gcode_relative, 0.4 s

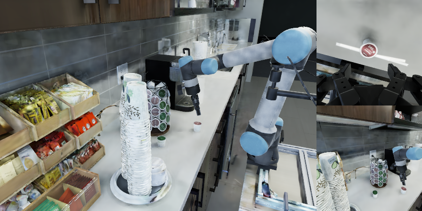R 358 -20 124, -26 -11 -96, 36 -93 1, 70. Camera 66 1139 645, 39 -84 -39, -91 -42 0

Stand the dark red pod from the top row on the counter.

M2
